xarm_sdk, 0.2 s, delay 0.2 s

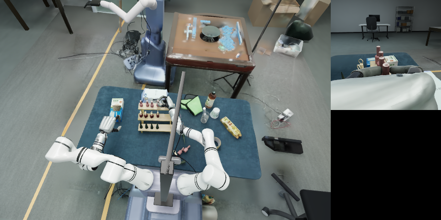R 580 113 228, 13 98 -14, 99 -13 0, 13, tips -2 103 115, -12 120 140, -19 82 91, -37 86 78, -52 84 64. L 323 333 304, 46 -39 -79, 89 23 40, 27, tips -30 93 118, -27 116 153, -7 83 92, 3 93 75, 22 92 73. Camera -185 -1 1327, 54 4 -84, 10 -99 2
right.set_servo_cartesian([580.1, 112.7, 227.7, 178.5, -82.1, 84.2])
right.set_gripper_position(104)
right.move_thumb(-1.6, 103.3, 114.9)
right.move_index(-12.0, 120.4, 139.8)
right.move_middle(-18.7, 81.8, 90.6)
right.move_ring(-37.4, 86.1, 78.0)
right.move_little(-51.5, 83.7, 64.0)
left.set_servo_cartesian([323.5, 333.1, 303.6, 153.2, 27.1, 91.5])
left.set_gripper_position(240)
left.move_thumb(-30.4, 93.0, 117.5)
left.move_index(-26.8, 116.2, 153.3)
left.move_middle(-7.3, 82.5, 92.4)
left.move_ring(2.7, 92.8, 75.0)
left.move_little(21.6, 92.4, 72.7)

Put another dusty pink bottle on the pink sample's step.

right.set_servo_cartesian([579.0, 112.6, 221.7, 178.5, -82.0, 84.2])
right.set_gripper_position(0)
right.move_index(-12.0, 120.2, 139.7)
left.set_servo_cartesian([323.5, 332.9, 303.7, 153.2, 27.1, 91.4])
left.set_gripper_position(284)
left.move_thumb(-30.4, 93.1, 117.3)
left.move_index(-26.7, 115.9, 153.1)
